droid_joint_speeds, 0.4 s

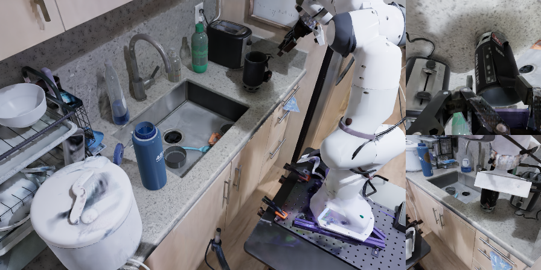R joints -40 18 -18 -100 42 117 -99, 466 -486 360, 49 20 -85, -35 93 2, 61. Camera 49 772 1095, 39 -58 -71, -83 -56 0

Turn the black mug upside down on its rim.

[-0.35, 0.09, 0.01, -0.21, 0.73, -0.35, -0.77, 0.19]
